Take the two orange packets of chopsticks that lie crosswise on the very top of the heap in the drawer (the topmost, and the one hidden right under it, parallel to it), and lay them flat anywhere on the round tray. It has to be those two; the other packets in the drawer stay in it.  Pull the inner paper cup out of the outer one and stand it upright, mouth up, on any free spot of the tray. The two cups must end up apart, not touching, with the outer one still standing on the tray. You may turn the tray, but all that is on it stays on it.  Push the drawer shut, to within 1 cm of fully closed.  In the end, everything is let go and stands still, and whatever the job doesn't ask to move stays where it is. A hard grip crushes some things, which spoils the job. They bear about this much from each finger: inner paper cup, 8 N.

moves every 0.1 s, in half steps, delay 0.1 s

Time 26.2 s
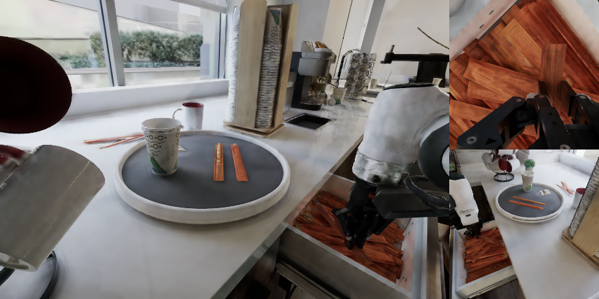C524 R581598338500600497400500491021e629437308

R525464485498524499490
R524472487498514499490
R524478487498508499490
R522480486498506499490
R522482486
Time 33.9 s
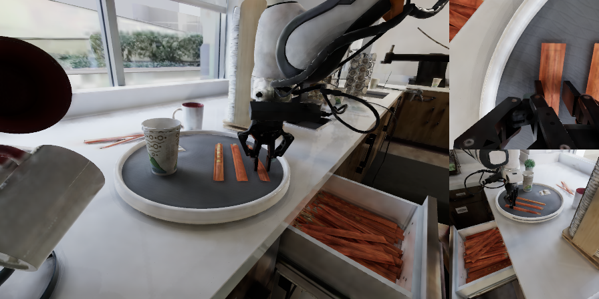C524 R530568369501600500400501495033e617443315

R500474500
R500448500
R489418499502488501518
R480394495504476502518
R473398492505462503516
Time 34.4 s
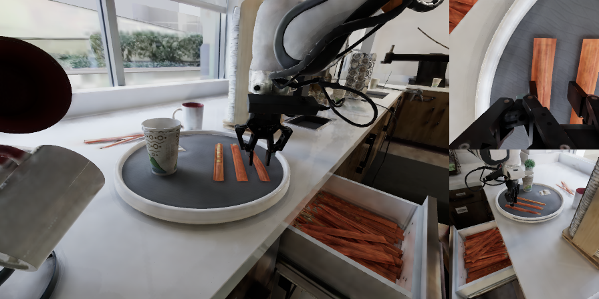C524 R528565370500600500400500494040e617442315

R467412491507454503507
R466434493510450502500
R465450495511450501500
R464456497512450499500
R462458500512448499500
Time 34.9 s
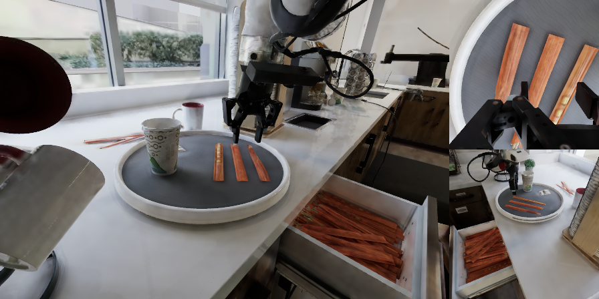C524 R517549369493600503407494464056e620441313

R458458500512448499500
R456460504513448501500
R454462505513448501500
R451464506513448500500
R446464506513448501500
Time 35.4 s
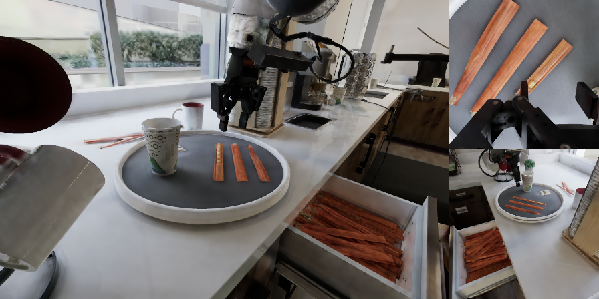C524 R508541367487599506424494436056e619441313

R444466507513448501500
R433466507513448501500
R424468507511450501500
R414474504509456500500
R405482505510462498500
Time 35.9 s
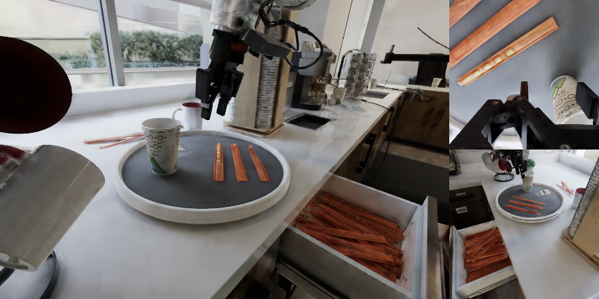C524 R496534367480598508448496414056e615443314

R405488505508468497500
R407498506506478496500
R415504507506488496500
R426508508506494496500
R438508506504496495500
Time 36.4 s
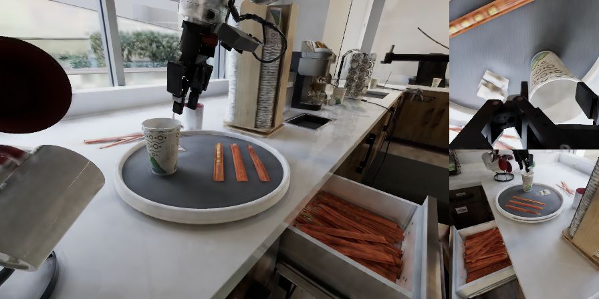C524 R481532366477597506463497407056e605450318

R449506505505496494500
R459502503505498494500
R465500504507498494500
R471500502506500496500
R475502502506500496500
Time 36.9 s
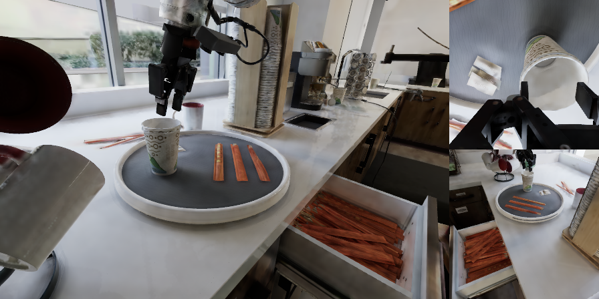C524 R472533367477597505464497407056e598457320

R478502501507500494500
R478502499505500494500
R483500499505502494500
R487500499507502494500
R494500499506502496500
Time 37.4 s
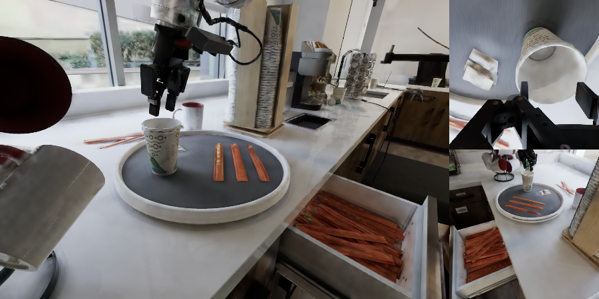C524 R469534367477597505465497406056e595460321

R498500499507502494500
R500498500507502494500
R500498500507502494500
R499500497504504495500
hold
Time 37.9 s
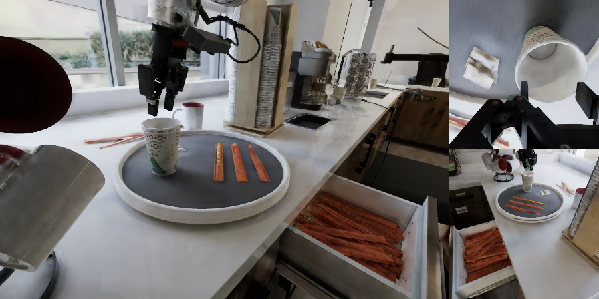C524 R468534367479597507465499406056e594461321

hold
R500500504
R502500505
hold
hold
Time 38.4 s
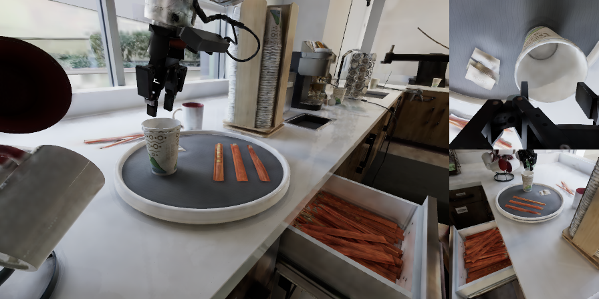C524 R468534367480598508464500407056e594462321

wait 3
R501518494
R501532494
R502534492
R501540494
R500538496
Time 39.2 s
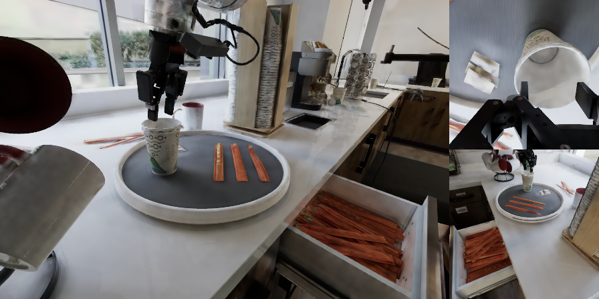C524 R468536367481598508464500407056e593462321

R499534497
R501524498
R501520498
R501518498
R501520498
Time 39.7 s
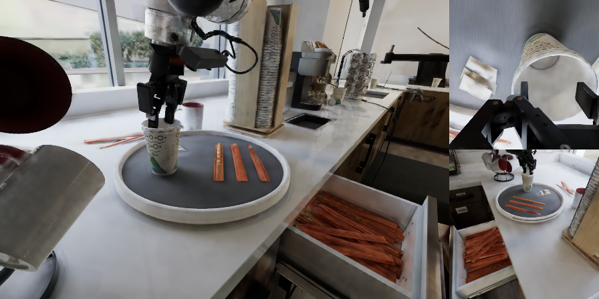C524 R468542366482598507464500407056e592463321

R500520500
R500520500
R500520500
R502516501
R503514499
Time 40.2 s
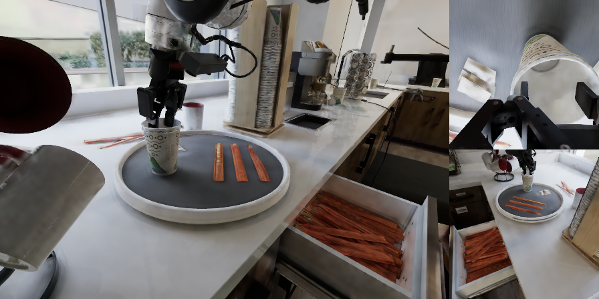C524 R468544366481598507464500407056e592464321

R503514499
R503514499
R503514499
R503512499
R504512500
R507512499
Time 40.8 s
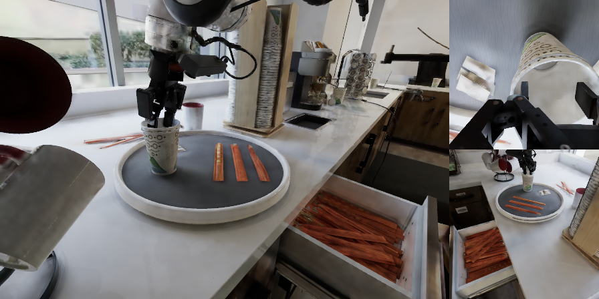C524 R467544366480598508464500407056e592464321

R510510498
R512510499
R512510499
R510508498
R510508498
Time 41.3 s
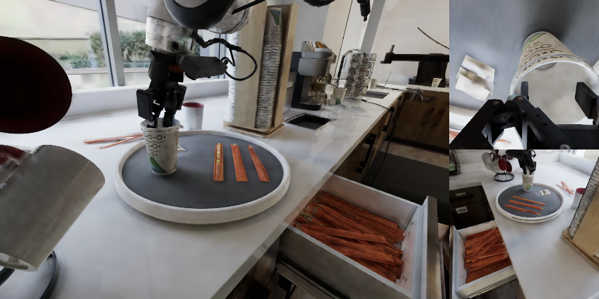C524 R467544366479597508464500407056e592463321

R510508498
R510492498
R509474500
R507446499
R507416499
R507386499
R504364500
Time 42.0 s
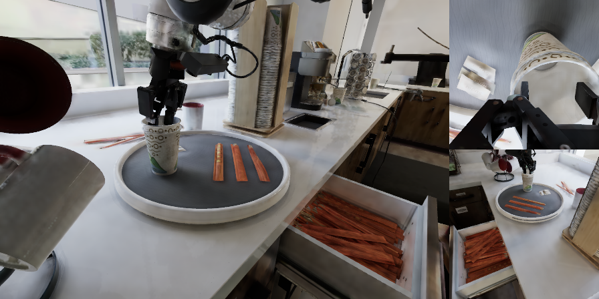C524 R468543366480598508464500407056e593463321

R503358499
R501362498
R497384497
R495404496
R494434495
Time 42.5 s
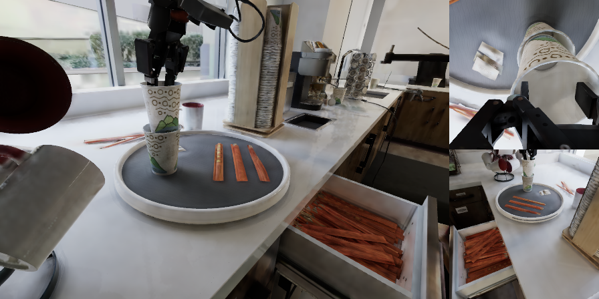C524 R469522367480598509463501407056e595460320

R494456495
R494470495
R493478497
R493478497
R491478496
